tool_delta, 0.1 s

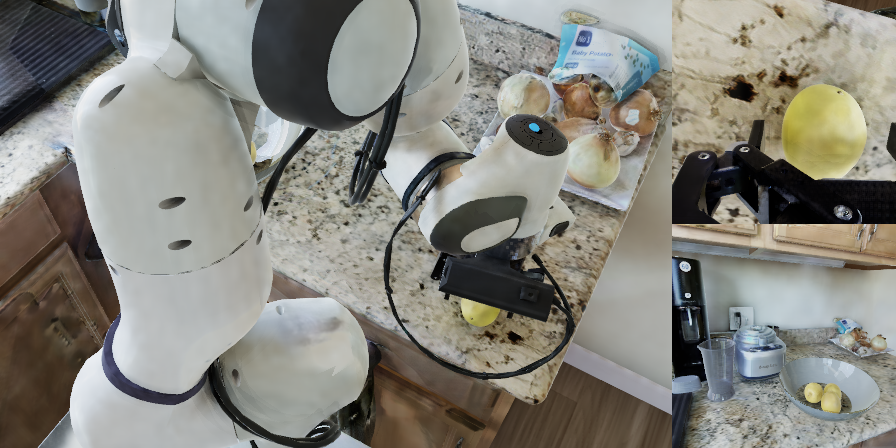R 209 823 503, -1 100 -1, -94 -1 33, 88. Camera 846, 0 78 62, 100 0 0

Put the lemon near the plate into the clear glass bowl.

R502496502501499499500
